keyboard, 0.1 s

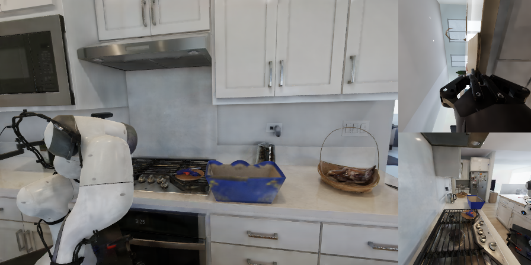R -213 507 39, -11 0 -99, 0 100 0, 6. Camera 519, 0 17 99, 100 3 0

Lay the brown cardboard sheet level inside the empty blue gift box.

> r7 w3 x5
